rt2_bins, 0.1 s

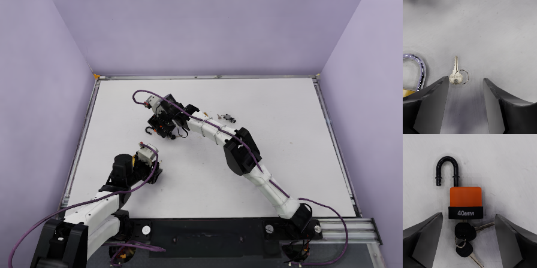R 431 189 39, 36 61 -71, 85 -52 -1, 68. L 239 202 43, 70 -50 -51, -56 -83 4, 43. Camera -156 7 953, 51 1 -86, 0 -100 -2

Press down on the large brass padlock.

0 128 128 128 128 128 128 55 128 128 128 128 128 128 131
